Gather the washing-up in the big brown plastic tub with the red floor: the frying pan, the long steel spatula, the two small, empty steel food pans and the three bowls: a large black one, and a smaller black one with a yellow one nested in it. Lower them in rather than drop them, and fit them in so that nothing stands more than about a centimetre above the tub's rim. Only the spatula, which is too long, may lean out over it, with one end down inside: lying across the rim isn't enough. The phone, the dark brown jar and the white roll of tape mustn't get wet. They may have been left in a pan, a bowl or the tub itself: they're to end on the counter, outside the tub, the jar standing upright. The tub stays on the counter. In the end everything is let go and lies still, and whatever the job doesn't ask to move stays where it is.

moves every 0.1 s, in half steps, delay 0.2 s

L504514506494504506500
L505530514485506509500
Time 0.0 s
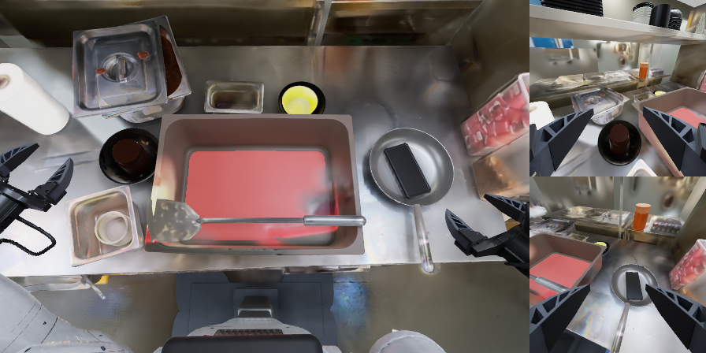C571 R605642286472558577594499535090e595612164 L398638310538523590592500461090e424664208

L512552523475512516500e434466473
L514568529468516522500e412452471
L516582531460520525500
L515584535458520527500
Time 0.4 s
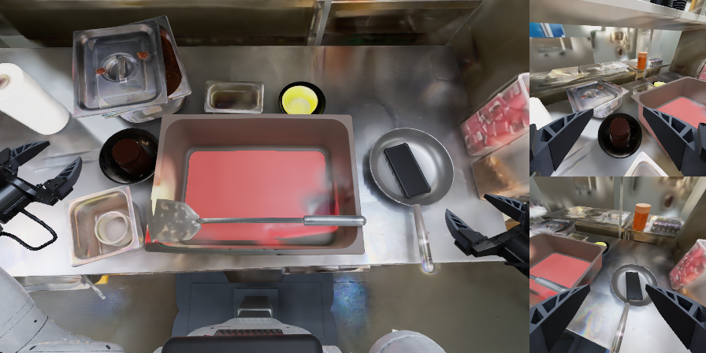C571 R605642286472558577594499535090e595612164 L399644313539533586591502458090e418662206

L517580537460520527500
L515576537462518527500e411420541
L513574539462518527500e416412556
L509578535460520529500
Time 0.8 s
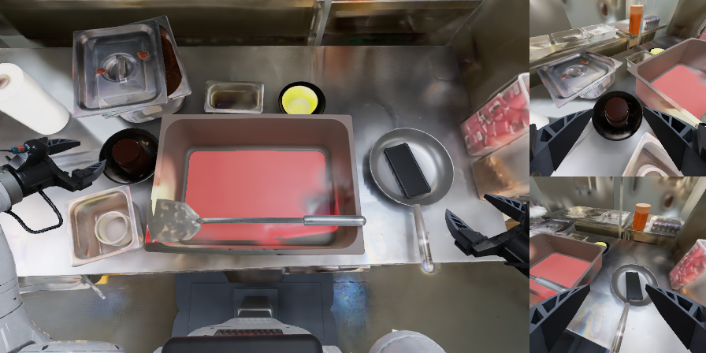C571 R605642286472558577594499535090e595612164 L404664321541566563582503443090e399649211

L508558533470516524500
L504540530477512518500
L504528524483510513500e486462559
L504518522489508511500e490468547
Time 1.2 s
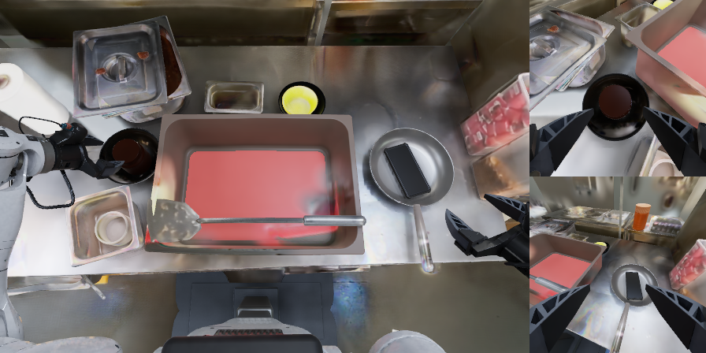C571 R605642286472558577594499535090e595612164 L406680327534586538574500433090e387635224

L497506514495504508500
L499498508
L498498502
hold
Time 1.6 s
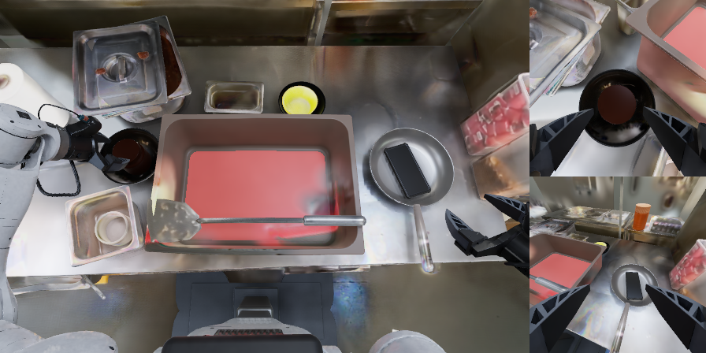C571 R605642286472558577594499535090e595612164 L407684330530591530571499430090e386631232

hold
L504516504
L509532509
L515536511
L513530511
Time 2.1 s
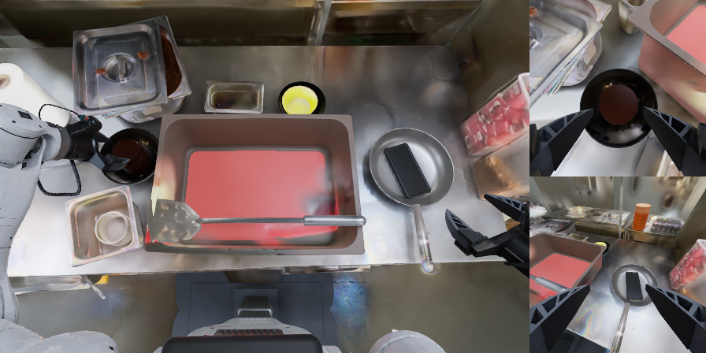C571 R605642286472558577594499535090e595612164 L407685331529591530571500430090e386631233

L511526509
L511526509
L508516505
L506504502e498494500
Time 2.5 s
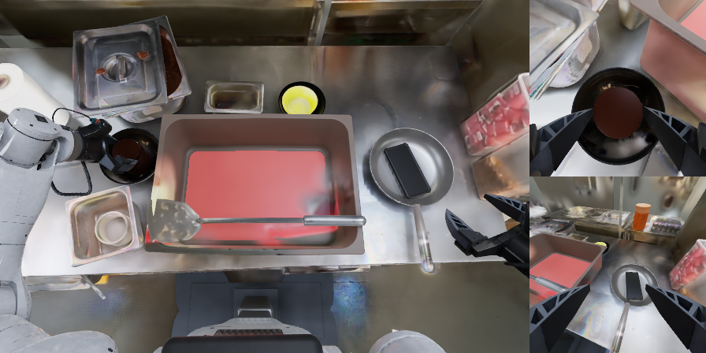C571 R605642286472558577594499535090e595612164 L409692333529591530571500430090e388634234

Le496492500
hold
hold
hold
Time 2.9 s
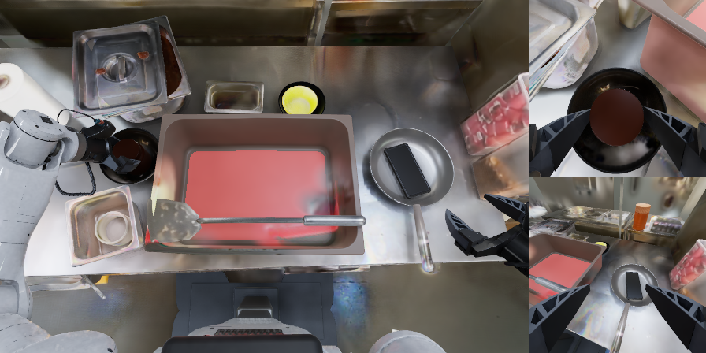C571 R605642286472558577594499535090e595612164 L410693333530591530571499430090e389634235

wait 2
L500498500500500500460
L500500500500500500460
L500500500500500500460
L500500500500500500460
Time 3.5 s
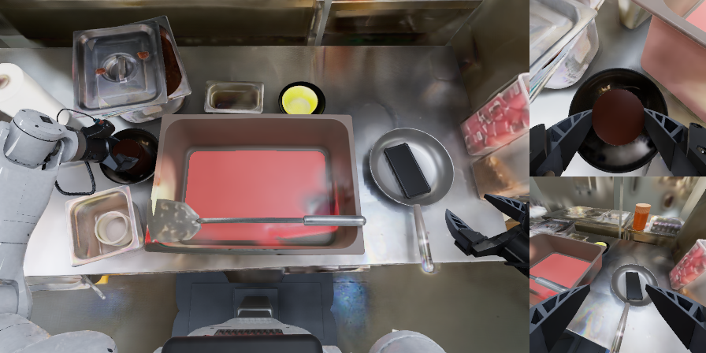C571 R605642286472558577594499535090e595612164 L410693333530591530571500430075e389634235

L500500500500500500460
L500480500
L500460500500498500490
L500424504502496500490
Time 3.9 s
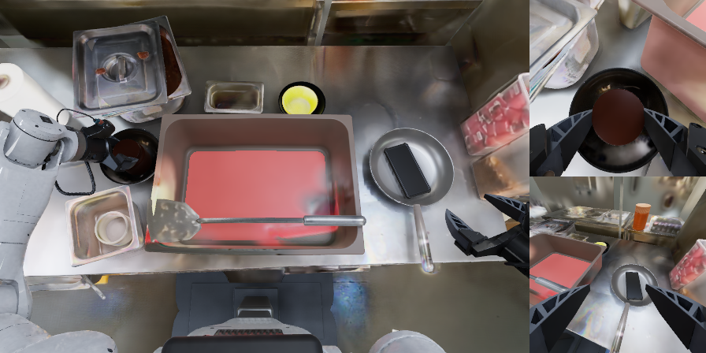C571 R605642286472558577594499535090e595612164 L410693333530591529571499430075e388634235

L498400506
L483394507504496500490
L472404504504494502490
L444432498502492502490e473442488
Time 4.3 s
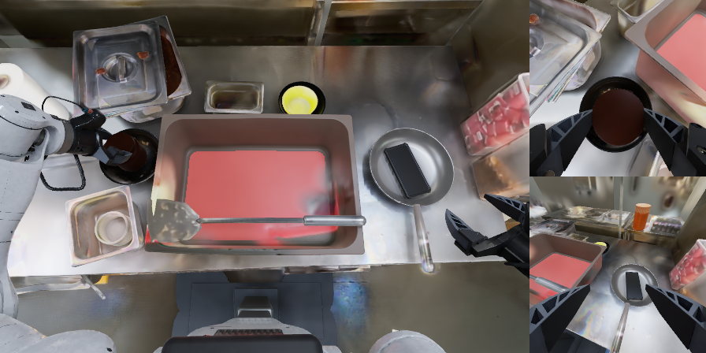C571 R605642286472558577594499535090e595612164 L411681332530591529573498431075e386629235

L422452494502492502490e473444480
L387478486502488504490
L375490483502488500490
L363500478500486502490
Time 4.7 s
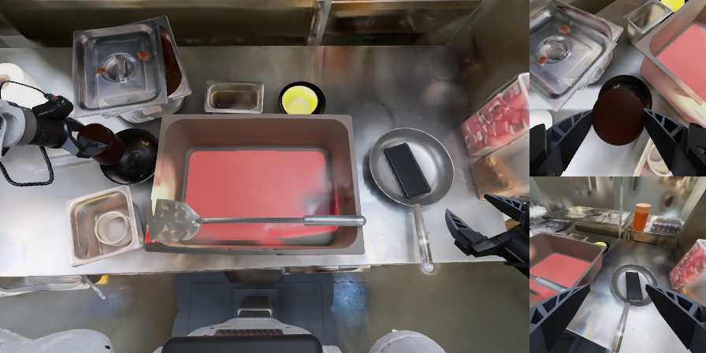C571 R605642286472558577594499535090e595612164 L401667332528591531576499435075e381619234

L365498478500486500490
L369496480500488500490
L369496482500488500490e501482518
L393508488502488500490e502490524
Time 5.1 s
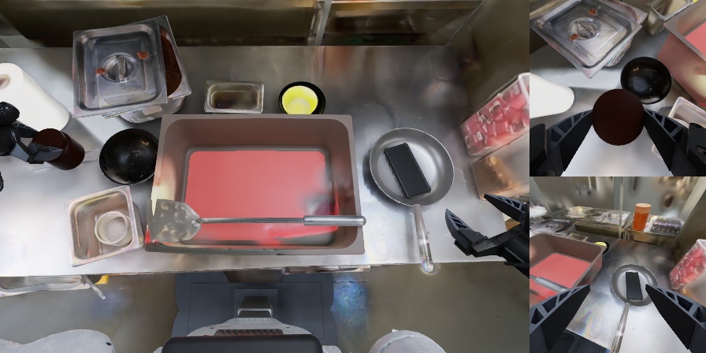C571 R605642286472558577594499535090e595612164 L371667327525591533581500441075e379614230

L410516493504488500490
L446550496502492498490
L470576500502494498490
L490588499500496498490
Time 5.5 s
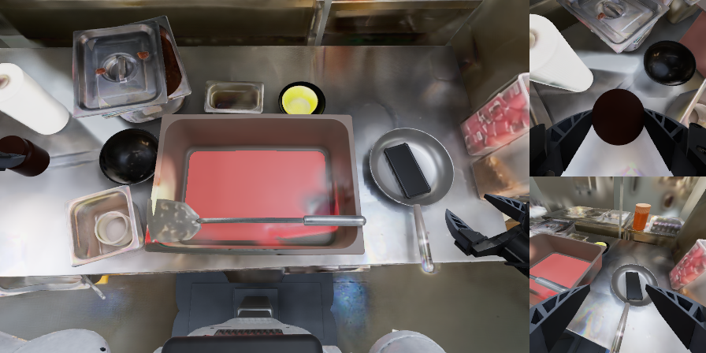C571 R605642286472558577594499535090e595612164 L351669323521591535585501447075e380612234

L500590498
L504570500500498498490
L504550500
L500536500
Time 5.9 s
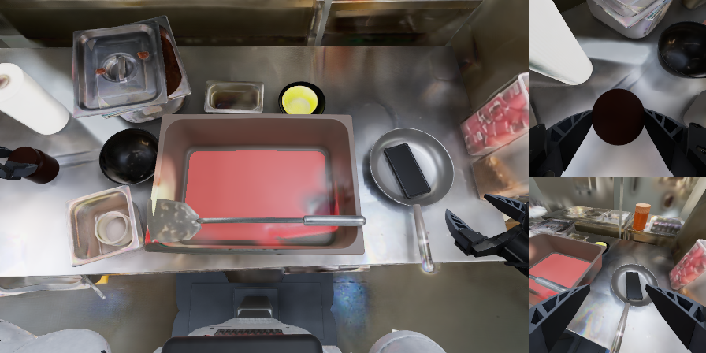C571 R605642286472558577594499535090e595612164 L347687323521591537587500450075e382619238

L500530502500498500490
L502516502
L502504502
hold
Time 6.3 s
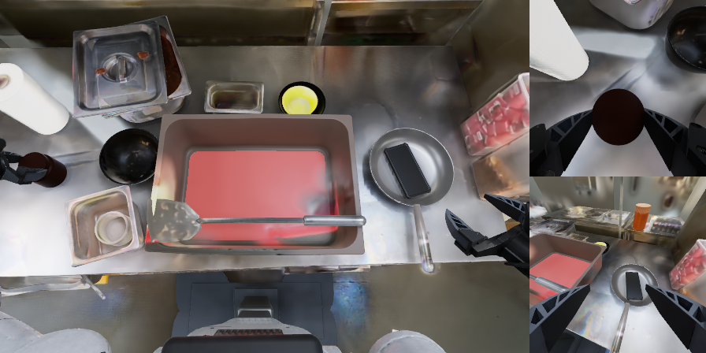C571 R605642286472558577594499535090e595612164 L347695323521591537587500451075e384621240

hold
hold
hold
R501518510494500498500 L502498502500500500515
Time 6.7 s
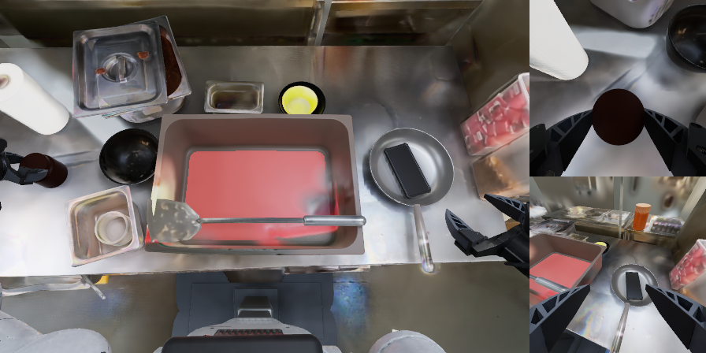C571 R605642286472558577594499535090e595612164 L347695323521591537587500451075e384622240

R504536520486500495500 L500500502500500500515
R505566536477500492500 L496486496500500500512
R508586549471502490500 L495474486
R504598556467500487500 L488456477
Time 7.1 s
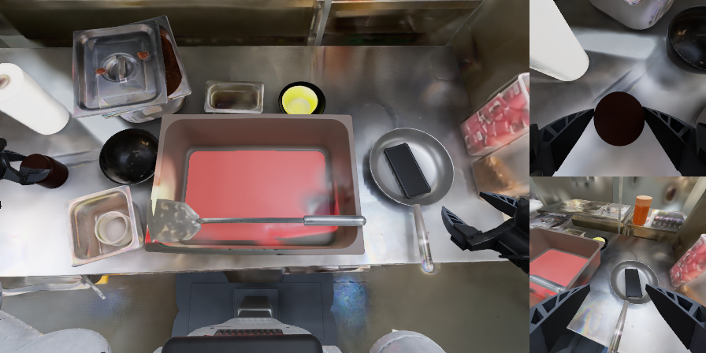C571 R606648289475564573594498534090e600611168 L347694324521591537587500451088e384621239

R505606561463500487500 L484448473
R505606563463500487500 L484458477
R505606565463500487500 L487470481
R505604567461500487500e544462666 L493486487
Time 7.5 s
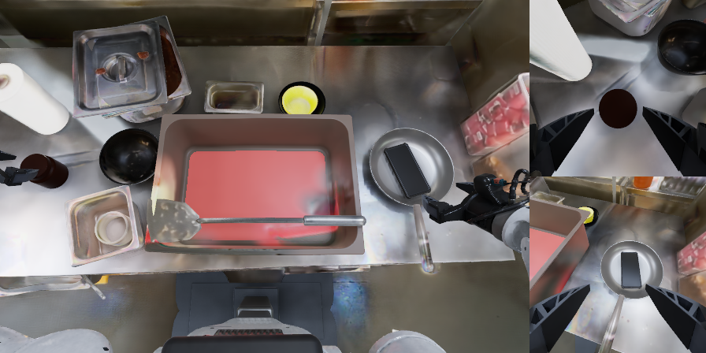C571 R608669301483582555595498532090e614608189 L346685320521590537587500451089e381618235

R509604567459500485500e524458682 L494496494
R511596567457500483500 L498502496
R513584571457500481500 L500502498e496488496
R511558563467500484500 L500504496e496488496
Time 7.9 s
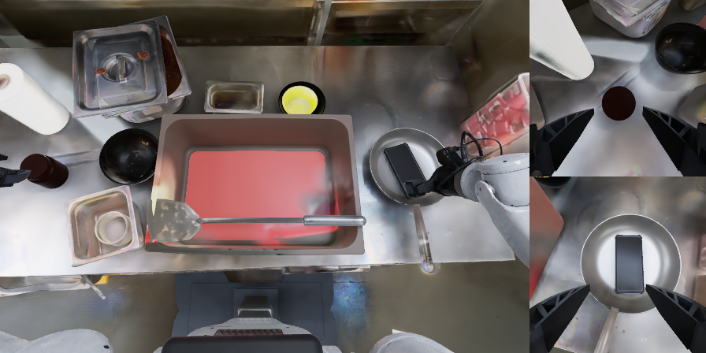C571 R610690314492595529595499531090e622602222 L345682319521591537587500451089e380616233

R508540549473500488500 L494502494
R509526535479502490500e448484600
R508516531485502491500e450480584
R511504517492500493500
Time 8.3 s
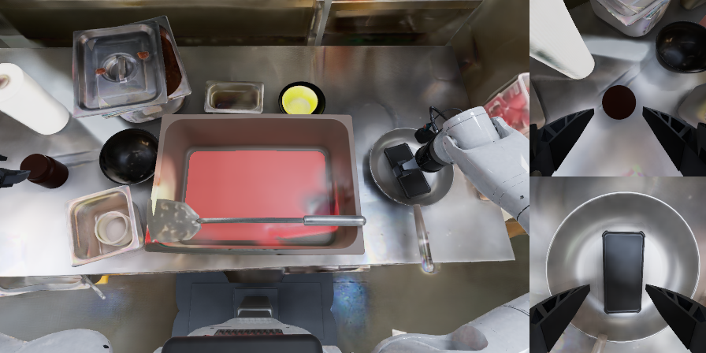C571 R612701325501600506595497531090e614601252 L344682318520591537587500451089e380615233

R506500506
hold
hold
hold
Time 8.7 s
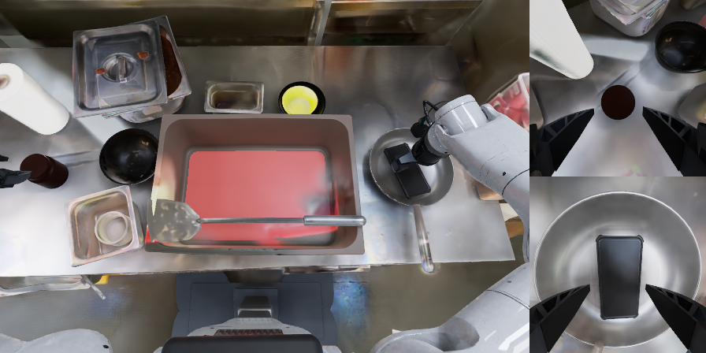C571 R613703328504600501595496531090e609598261 L345683318521591537587500451089e380614233

hold
R502516504498500504500
R506532506495500508500
R508532501496500504500
R506526498
